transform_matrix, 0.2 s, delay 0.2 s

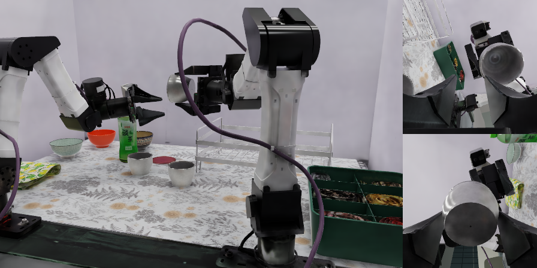R 347 -15 279, 53 85 -1, -2 0 -100, 77. L 369 61 224, 43 -89 14, -29 1 96, 43. Camera -545 -325 374, 94 27 -23, 27 -96 0
right matrix: 0.851 -0.023 0.525 0.347 -0.525 0.004 0.851 -0.015 -0.022 -1.000 -0.009 0.279; gripper: 0.077
left matrix: 0.854 -0.290 0.431 0.369 0.453 0.011 -0.891 0.061 0.254 0.957 0.141 0.224; gripper: 0.043

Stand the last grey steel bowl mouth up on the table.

right matrix: 0.859 -0.052 0.510 0.350 -0.511 -0.005 0.860 -0.011 -0.042 -0.999 -0.031 0.262; gripper: 0.035
left matrix: 0.849 -0.303 0.433 0.369 0.457 0.011 -0.889 0.064 0.265 0.953 0.147 0.226; gripper: 0.044
